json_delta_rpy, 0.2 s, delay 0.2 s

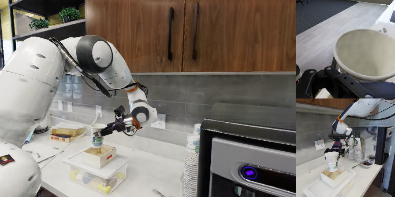R 457 247 276, -53 79 -30, 83 55 -1, 81. Camera -71 -420 562, 84 53 -12, 54 -84 2

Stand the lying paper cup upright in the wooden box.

{"arm": {"position": {"x": -0.3, "y": 0.5, "z": -21.6}, "rotation": {"roll": -0.2, "pitch": 0.0, "yaw": 0.2}}}
